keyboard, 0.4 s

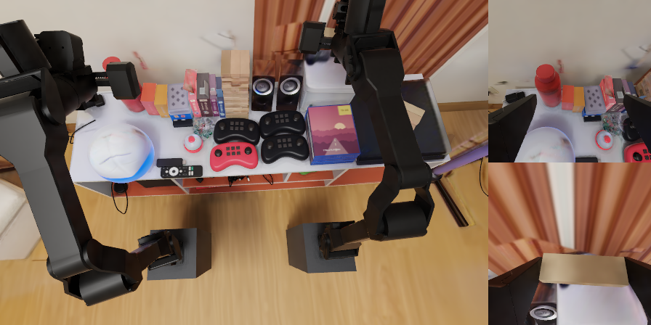R 216 498 482, 6 55 84, 99 4 -9, 71. L -289 440 332, -1 63 78, 100 0 2, 85. Camera 810, -1 95 31, 100 1 0

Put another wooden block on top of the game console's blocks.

R> d138 f93 s33 k4 e12 l2 x41
